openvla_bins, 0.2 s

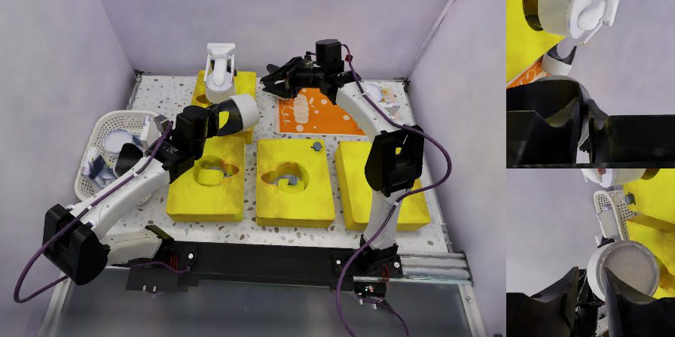R 40 -251 844, -84 -18 52, 25 71 65, 28. L -112 -168 811, -1 -64 76, -14 -76 -64, 9. Camera 893, -1 -47 -88

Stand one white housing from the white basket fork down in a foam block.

128 128 128 127 129 128 80 128 128 127 128 129 128 0
